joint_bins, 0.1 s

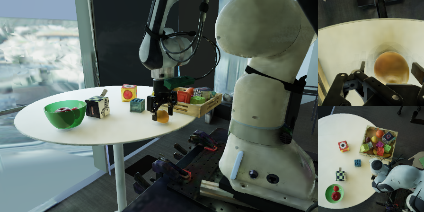R joints -21 12 0 -154 1 165 -10, 377 -145 21, -1 0 -100, 17 99 0, 85. Camera -82 476 325, 58 -75 -31, -79 -61 0

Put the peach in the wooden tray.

128 128 129 128 128 128 128 247
